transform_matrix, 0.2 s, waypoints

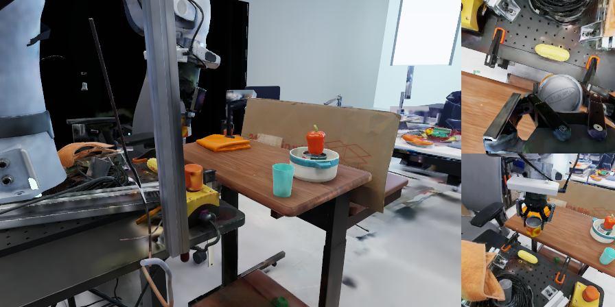R 357 48 124, -27 -10 -96, -32 95 0, 66. Camera 17 -674 268, 56 78 -28, 81 -58 0
matrix: -0.907 -0.321 -0.274 0.357 -0.306 0.947 -0.096 0.048 0.290 -0.003 -0.957 0.124; gripper: 0.066

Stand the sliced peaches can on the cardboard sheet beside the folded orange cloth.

matrix: -0.833 -0.484 -0.267 0.399 -0.459 0.875 -0.153 0.058 0.308 -0.005 -0.951 0.114; gripper: 0.065
